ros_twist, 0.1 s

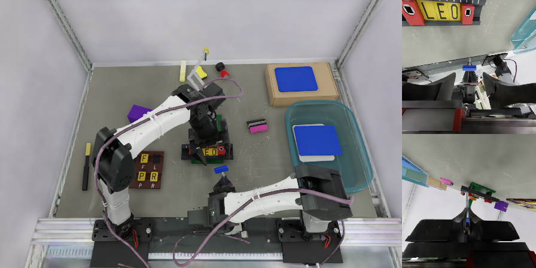R 137 -38 110, 68 -13 -72, -15 94 -32, 7. L 194 -8 171, -17 -32 -93, 14 -94 30, 74. Camera -167 8 959, 49 4 -87, 1 -100 -4

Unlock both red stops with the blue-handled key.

right_twist: {linear: {x: 0.000, y: 0.000, z: 0.000}, angular: {x: 0.00, y: 0.00, z: 0.00}}
right_gripper: {position: 0.000}
left_twist: {linear: {x: -0.027, y: -0.023, z: -0.052}, angular: {x: -0.03, y: 0.03, z: 0.01}}
left_gripper: {position: 0.075}
